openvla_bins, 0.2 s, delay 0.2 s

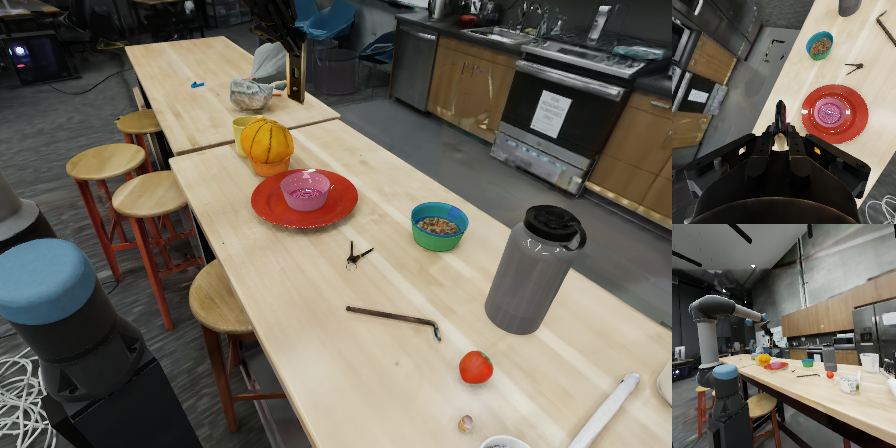R -92 -385 783, 52 56 64, -45 82 -35, 15. Camera 522, 0 -79 -61

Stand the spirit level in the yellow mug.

100 113 158 105 109 97 1
